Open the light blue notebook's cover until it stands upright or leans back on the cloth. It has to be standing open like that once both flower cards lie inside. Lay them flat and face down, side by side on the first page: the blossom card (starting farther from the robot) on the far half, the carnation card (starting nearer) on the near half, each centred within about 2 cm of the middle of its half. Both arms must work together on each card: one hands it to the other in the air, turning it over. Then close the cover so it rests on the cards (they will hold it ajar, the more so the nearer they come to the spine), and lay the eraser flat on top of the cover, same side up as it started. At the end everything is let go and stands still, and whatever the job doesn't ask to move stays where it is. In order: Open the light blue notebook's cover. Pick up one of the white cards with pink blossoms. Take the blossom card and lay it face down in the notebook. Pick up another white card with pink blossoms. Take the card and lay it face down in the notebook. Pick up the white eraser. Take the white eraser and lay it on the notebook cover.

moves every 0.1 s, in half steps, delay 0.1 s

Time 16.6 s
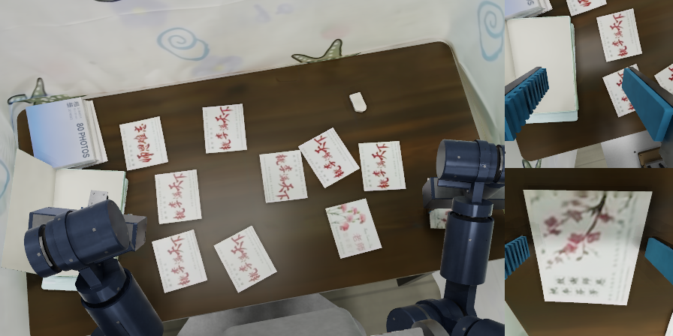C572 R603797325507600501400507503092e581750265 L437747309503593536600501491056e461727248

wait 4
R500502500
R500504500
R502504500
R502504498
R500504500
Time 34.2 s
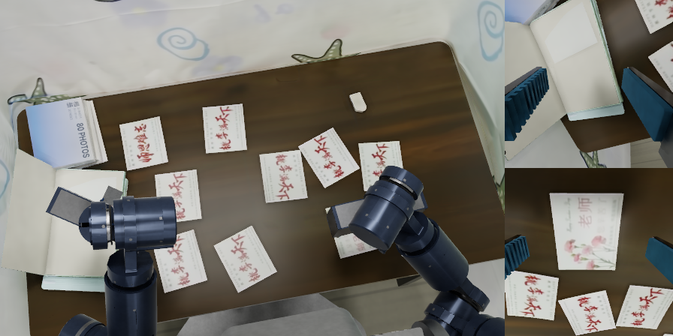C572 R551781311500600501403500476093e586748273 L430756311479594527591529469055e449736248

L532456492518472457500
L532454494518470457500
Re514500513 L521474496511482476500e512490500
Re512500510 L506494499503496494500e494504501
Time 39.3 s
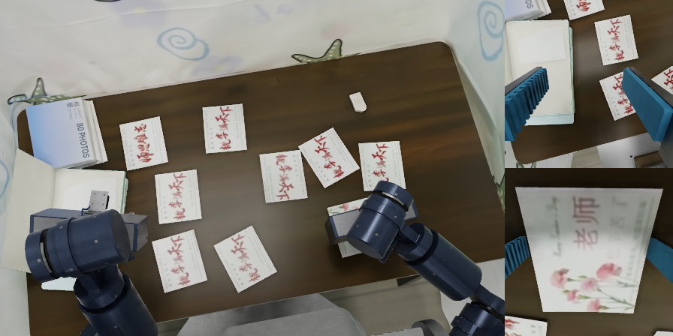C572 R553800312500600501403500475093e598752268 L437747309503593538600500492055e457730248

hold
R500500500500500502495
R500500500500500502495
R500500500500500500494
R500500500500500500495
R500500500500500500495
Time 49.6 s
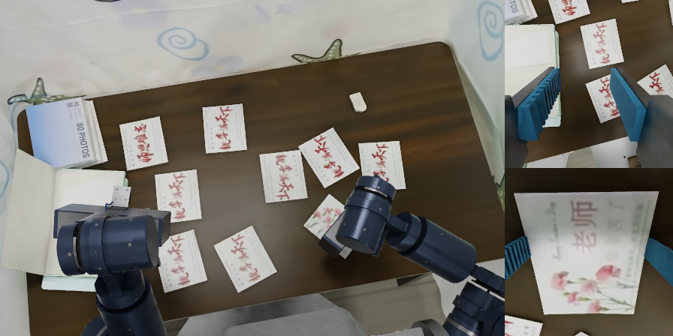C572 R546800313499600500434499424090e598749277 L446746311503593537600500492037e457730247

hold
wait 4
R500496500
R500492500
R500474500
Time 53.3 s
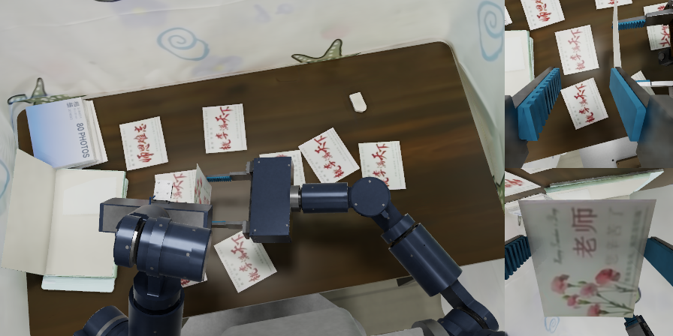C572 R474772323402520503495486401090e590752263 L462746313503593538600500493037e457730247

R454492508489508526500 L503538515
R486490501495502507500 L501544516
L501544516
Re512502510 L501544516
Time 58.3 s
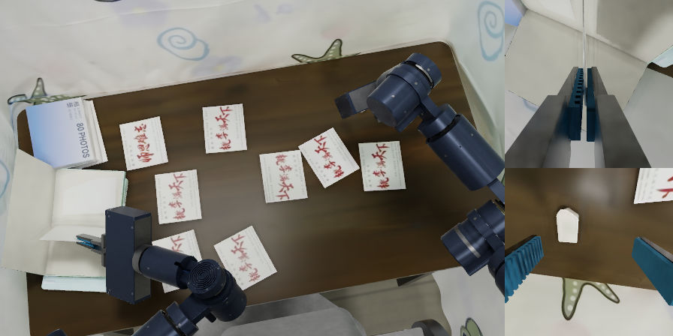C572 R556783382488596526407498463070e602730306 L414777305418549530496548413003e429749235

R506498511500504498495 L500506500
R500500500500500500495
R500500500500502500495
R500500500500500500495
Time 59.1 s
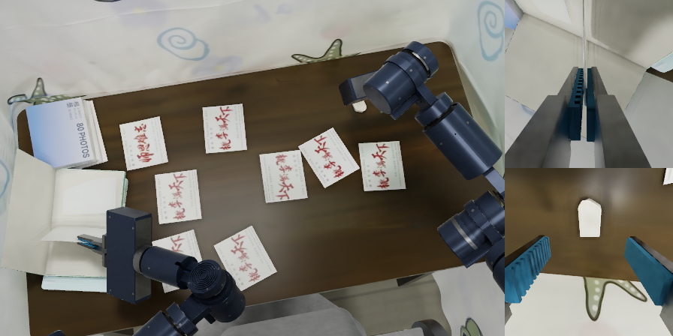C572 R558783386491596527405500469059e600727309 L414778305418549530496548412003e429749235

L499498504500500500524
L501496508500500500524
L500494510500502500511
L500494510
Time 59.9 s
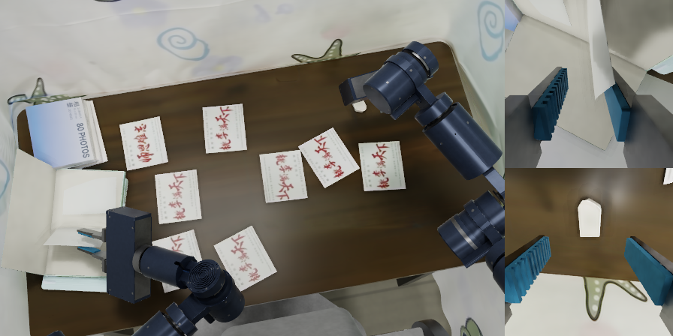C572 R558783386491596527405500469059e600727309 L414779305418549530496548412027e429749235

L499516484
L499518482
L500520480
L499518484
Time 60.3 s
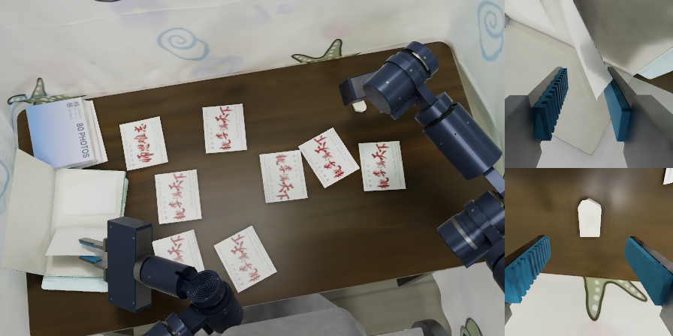C572 R558783386491596527405500469059e600727309 L414784301419549530496548412027e428750231

L499516484
L500516480
L500518478
L499514482
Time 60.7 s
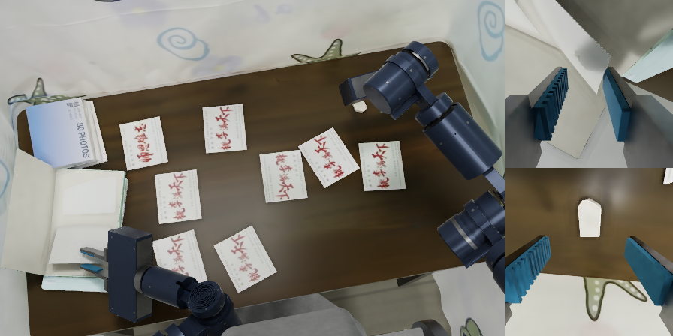C572 R558783386491596527405500469059e600727309 L414788297418549530496548412027e427751227

L500510480
L500506476
L501506474
L502504478
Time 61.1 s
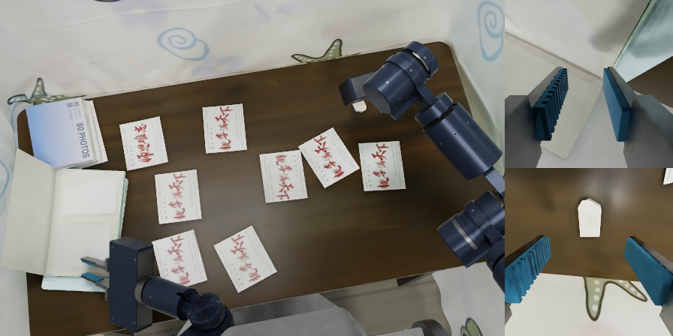C572 R558783386491596527405500469059e600727309 L414790292419549531496548412027e426752224

L517478475
L532452471
L530440481500500500523
L523438494500498500523e534492492
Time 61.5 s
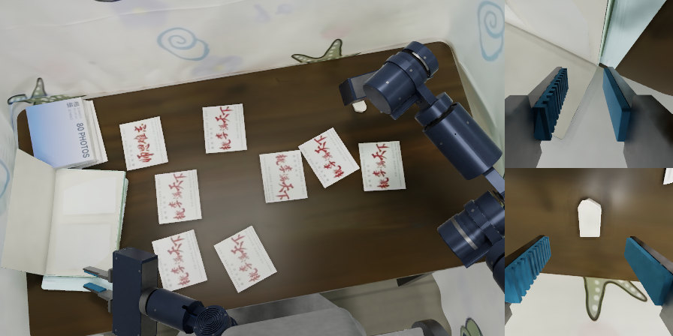C572 R558783386491596527405500469059e600727309 L417784287418549531495547412034e428752221

L512464500500498500507e526494491
L502492498
hold
hold
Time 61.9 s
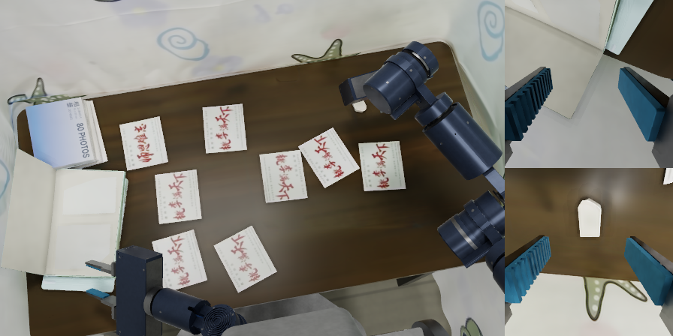C572 R558783386491596527405500469059e600727309 L420777286418549530496548412050e433751221

R497530506500498500500 L510478500514488488500
R492560511 L520456500529474477500
R493554507500498500500 L520448502531470473500
R495540505 L515450505531470473500e551480497
R499534504 L503458519531472475500e547482500
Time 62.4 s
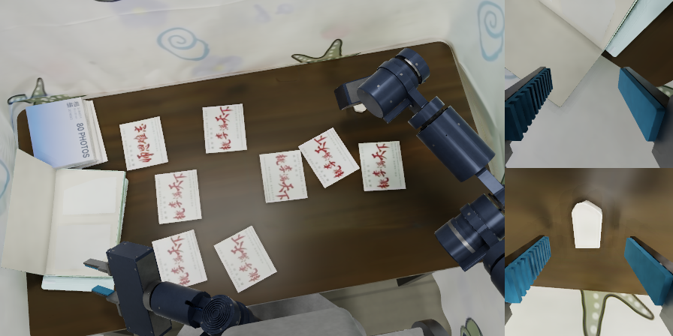C572 R557791387491596527405500469059e599728308 L423770286421555527516560422050e437749222

R500530502 L493466529529474477500
R500520502 L475476546526476478500
R498512500 L458484561526476480500
R500504500500498500495 L448488572524476480500
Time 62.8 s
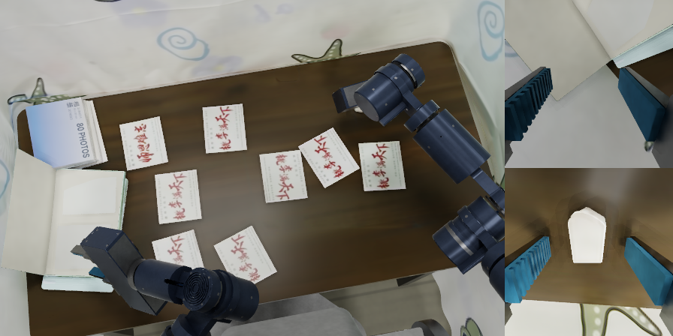C572 R557798388491596527405500468059e598729307 L420762294427564523545571445050e444746227

R500502500500500500495 L443490579524478480500
R500500500500500500489 L443492579526478482500
R500500500500500500489 L441494577524476482500
R500500500500500500489 L441492581524478480500
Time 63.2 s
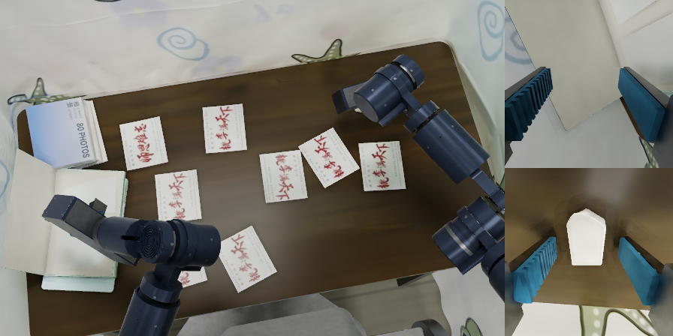C572 R557798388491596527405500468047e598729307 L408761310433570523563571468050e442744239

R500500500500500500489 L441490581524478480500
R500500500500500500489 L439490580524478480500e470482564
R500500500500500500489 L439492580526478480500e466480563
R500500500500500500489 L467494545514488490500
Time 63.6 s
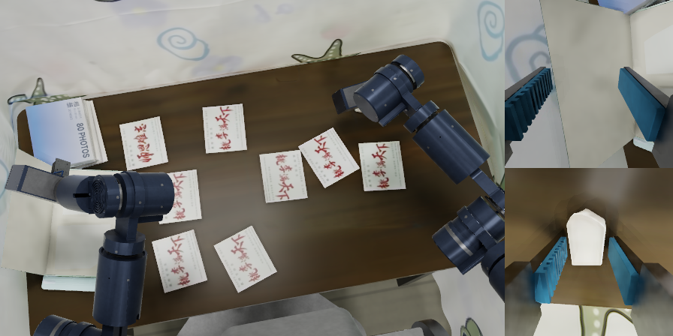C572 R557798388491596527405500468033e598729307 L397759325439575525576565490050e438740251

R500500500500500500492 L494496509
hold
hold
hold
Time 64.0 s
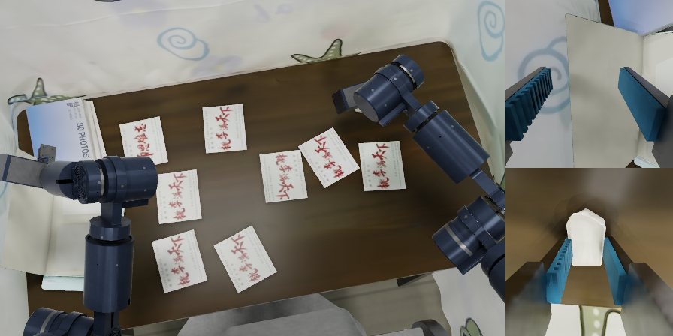C572 R557798388491596527405500468024e598729307 L391758332441576527579562499050e436739255

R493460495500498500500 L493506503
R488418490500496500500 L489512504
R456444461500486500500 L489516504
R422482437500476500500 L489516506
R407498422498470500500 L489514506
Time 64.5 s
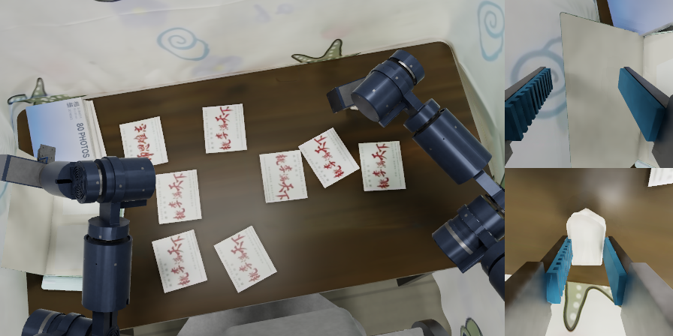C572 R552787385489596527407500463024e598728308 L391760332441576527579562498050e435739255

R405502422500470500500 L489514504
R405504420500470500500e452522463 L489516504
R405502420500470500500e448516464 L489516506
R403502419500472502500 L489514504
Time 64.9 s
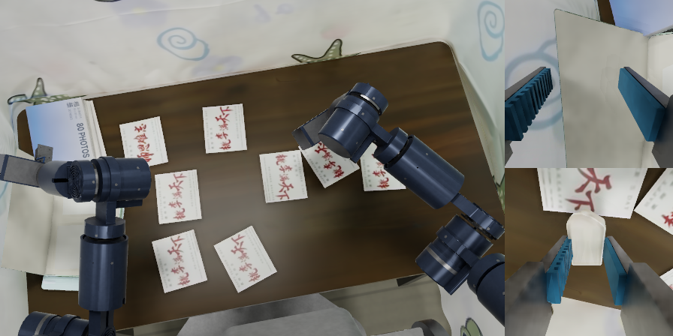C572 R529788366483596523419500441024e588733300 L388764334441576527579562498050e433740255

R401502419500470500500 L487514504
R403502419500470500500 L487514506
R399500417500470500500 L489514506
R403500419500470500500 L495508503
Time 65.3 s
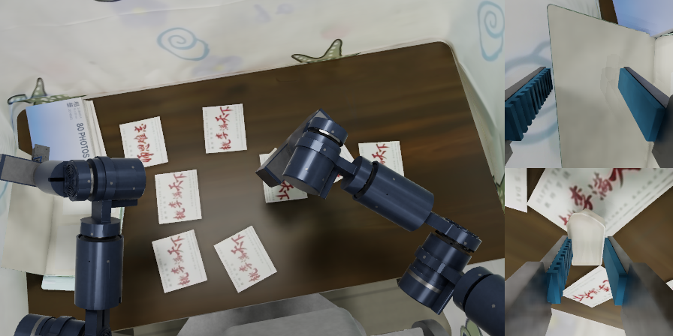C572 R508788348479596519435501424024e578733295 L385767335441576527579562498050e432741254

R401500419500468500500 L498504500
R420512435500474500500
R436522448500480502500
R465538469500490500500
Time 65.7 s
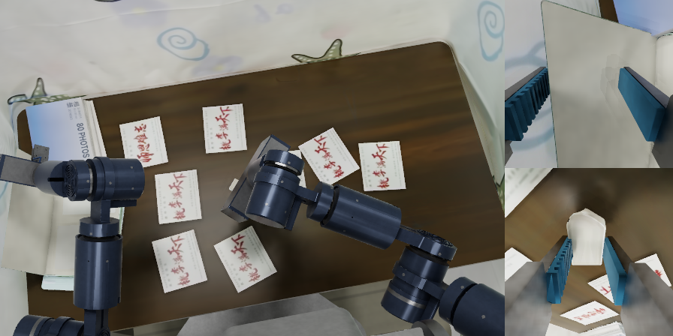C572 R489790333476596514452501412024e568731290 L385768335441576527579562498050e431741254

R492550490
R498534498e510500510
R498518500e511496518
R502508502
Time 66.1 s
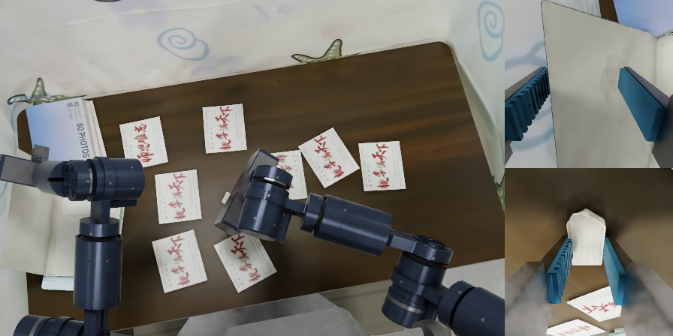C572 R486798329476596513455500411024e567731288 L385768335441576527579562498050e431741254

hold
hold
hold
R500500500500500500525 L516498499
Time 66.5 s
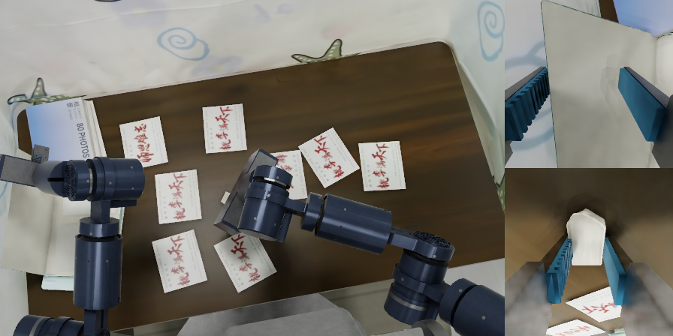C572 R486798330475596513455500411024e567730289 L385768335441576527579562498050e431741254

R500500500500500500525 L533496500
R500500502500500500509 L538496501500500500495
L539496499500500500495
R506454499e513488527 L539496499500500500491
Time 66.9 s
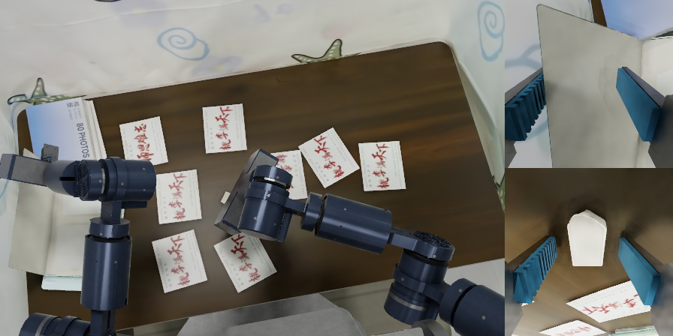C572 R486799330475596513455500411049e568730290 L391767335441576528579562498046e434740254

R510408500e515480539 L539496499500500500492
R539418519 L539498499500500500489
R561440534 L539500499500500500491
R579462545 L544504494
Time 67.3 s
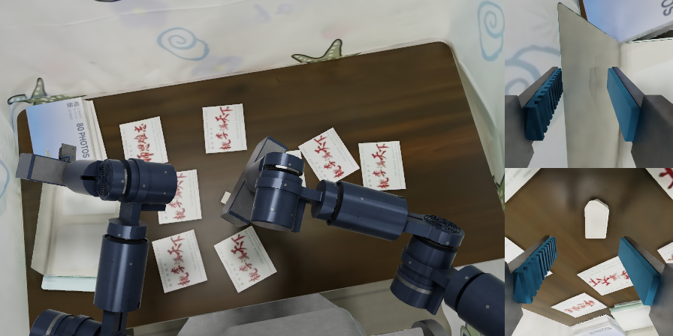C572 R489785331474596513455500411049e571728295 L398766335441576528579562499033e438739254

R592474553 L548510491
R598476554 L552520491
R597476556 L554528496e503500492
R597476556 L549536499e497502495
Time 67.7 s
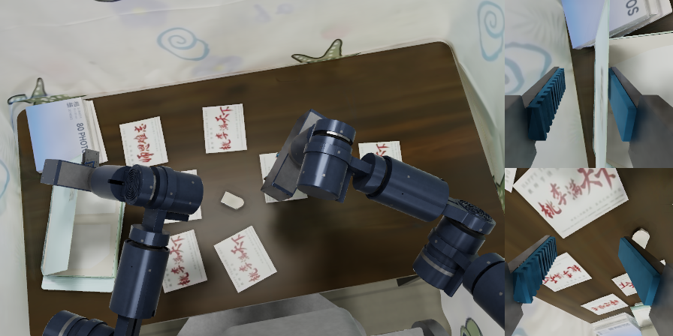C572 R508778341475596513455500411049e584730302 L408769333441576527579562499031e443738251

R597476556 L541544497
R596476554e550500513 L537548499
R596474554e547498511 L533550500
R555486530 L526548501
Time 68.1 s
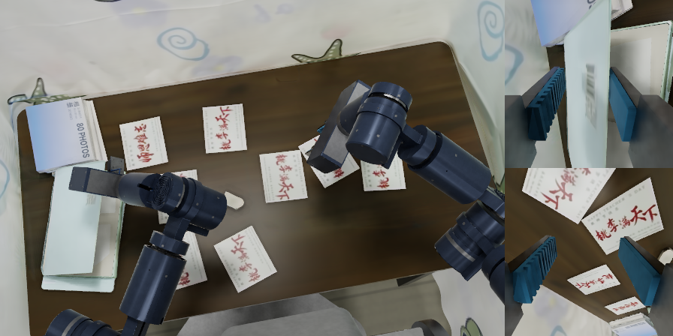C572 R532772354475596513455501411049e598729306 L418779333441576527579562499031e443738250

R511496508 L518542499e490504500
L518534499e487504504
L520526500
L524508502
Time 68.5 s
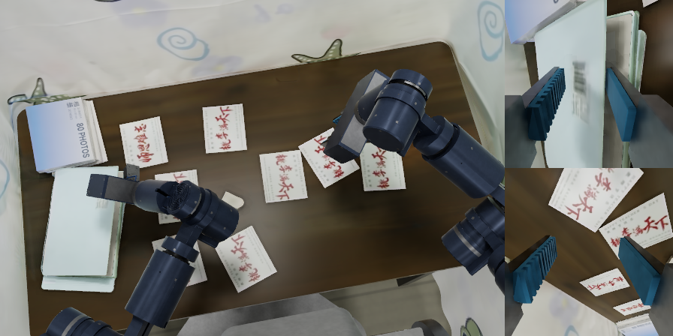C572 R537771357476596514454501411049e601729307 L423787332441576527579562499031e443738249

L530498501
L536474501
L538452501
L522466502e502490513
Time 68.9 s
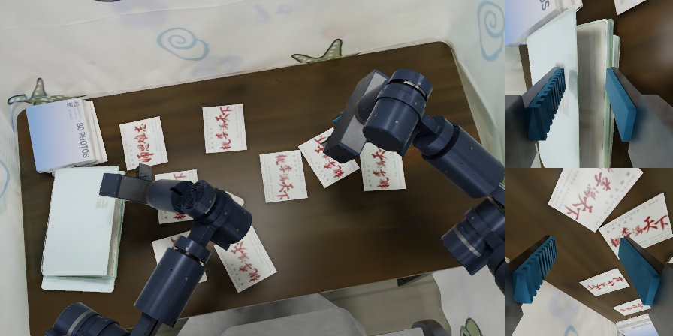C572 R537771357475596513454501411049e601729307 L430786333441576527579562498031e446736251

L506490501e490500508
hold
hold
hold
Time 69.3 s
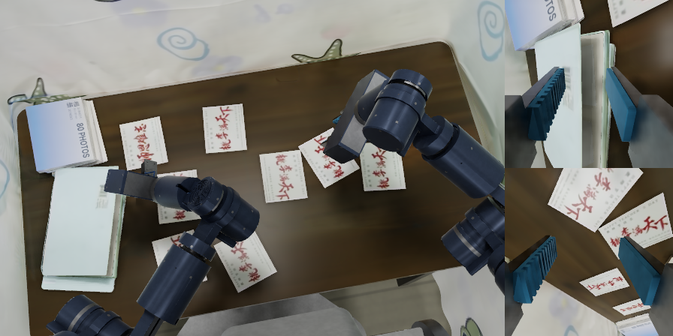C572 R537771357475596513454501411049e601729307 L432782333441576527579561498031e447734252

L543480496497514481500
L587462490494526464500
L600480486493524462540
L600496488495522462540e505500493
L600512486494522464528e499504492
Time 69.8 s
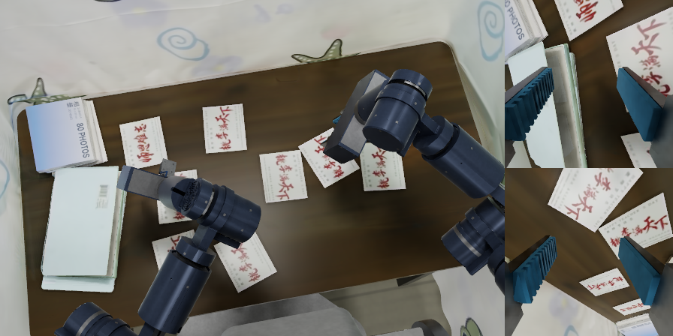C572 R537771357475596513454501411049e601729307 L449778332465588532589541482059e450734249

L596522485494522468507
L596524485494522468500
L598524487494522468500
L598524487494520468500
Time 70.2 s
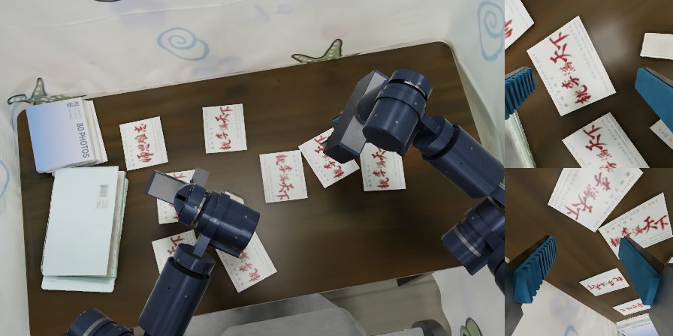C572 R537771357475596513454501411049e601729307 L467782328490594531592521467076e451735247

L596524485496520467500e531492477
L552514491497512481500e526492480
L513504496
hold
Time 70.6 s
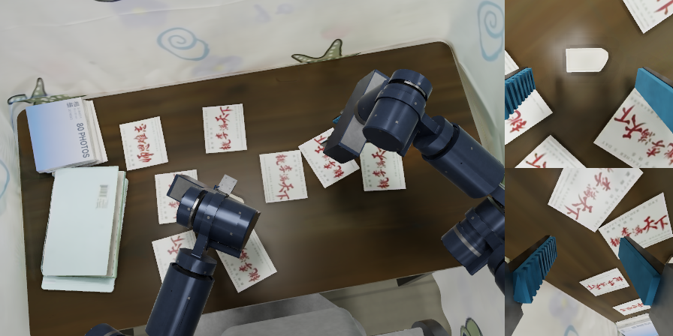C572 R537771357475596513454501411049e601729307 L485786326514595527589500455076e456734243

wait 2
L509522516500498500500
L517546532500496500500
L510542522
L504530509e511494496
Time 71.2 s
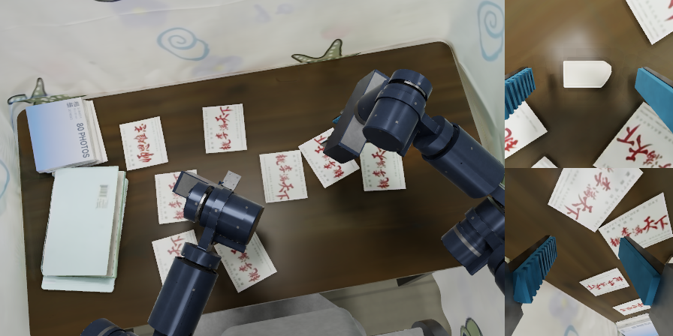C572 R537771357475596513454501411049e601729307 L487792329513595527590500456076e456733245

L501528504e514494492
L502528500
L500520500
L500512500
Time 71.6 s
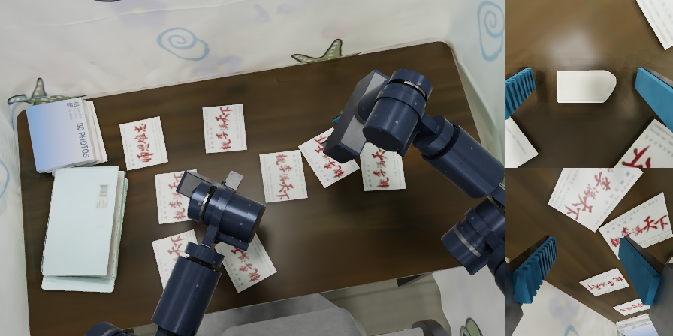C572 R537771357475596513454501411049e601729307 L488797331514595528590500456076e457732245

L500504500500498500495
L500502500500498500495
L500500500500500500489
L500500500500500500489
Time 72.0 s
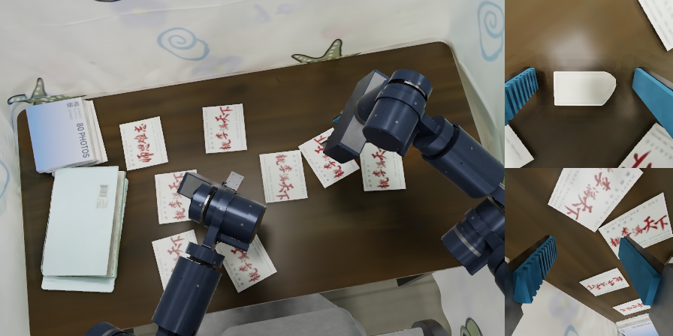C572 R537771357475596513454501411049e601729307 L488798331514595528590500457072e457732245

L500500500500500500489
L500500500500500500489
L500500500500500500489
L500500500500500500489
